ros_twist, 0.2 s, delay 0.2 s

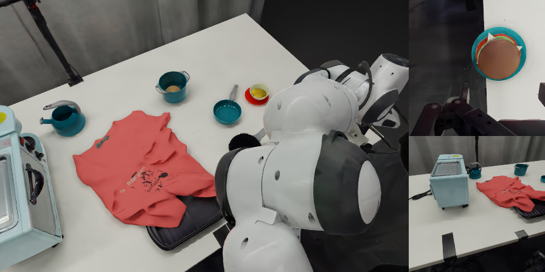R 216 -571 114, -12 15 -98, 97 -20 -15, 84. Camera 209 11 871, 38 -34 -86, -66 -75 0

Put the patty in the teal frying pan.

twist: {linear: {x: 0.002, y: 0.001, z: 0.000}, angular: {x: 0.00, y: 0.00, z: 0.00}}
gripper: {position: 0.084}
